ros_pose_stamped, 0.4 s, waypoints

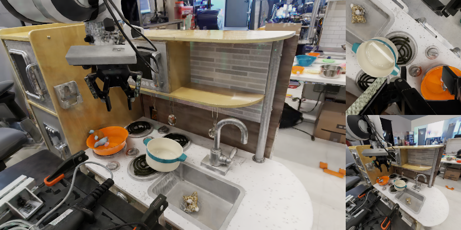R 481 124 265, 2 5 -100, -65 76 3, 53. Camera 182 -316 502, 67 57 -47, 62 -78 -6
pose: {position: {x: 0.4807, y: 0.1238, z: 0.2648}, orientation: {x: -0.344, y: 0.939, z: 0.020, w: 0.017}}
gripper: {position: 0.0532}

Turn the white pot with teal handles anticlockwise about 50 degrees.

pose: {position: {x: 0.5336, y: 0.1120, z: 0.1423}, orientation: {x: -0.465, y: 0.885, z: 0.001, w: -0.001}}
gripper: {position: 0.0534}
